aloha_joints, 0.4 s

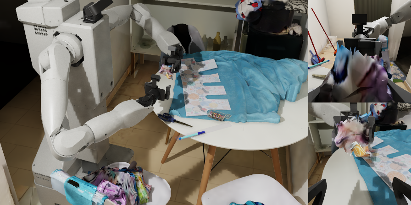R joints -39 -50 64 120 -56 -4 26, 421 73 148, 5 100 -3, 100 -5 -2, 88. L joints 33 81 -54 -117 72 -14 54, 418 175 185, 1 -100 -2, -100 -1 1, 59. Camera 931 -1452 1140, -28 78 -56, 94 34 0
[0.578, 1.419, -0.945, -2.050, 1.262, -0.238, 0.935, 0.66, -0.684, -0.878, 1.117, 2.089, -0.975, -0.063, 0.451, 0.98]

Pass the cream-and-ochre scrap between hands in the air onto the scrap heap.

[0.579, 1.412, -0.945, -2.049, 1.263, -0.238, 0.935, 0.61, -0.691, -0.802, 1.109, 2.038, -0.952, -0.053, 0.492, 1.00]
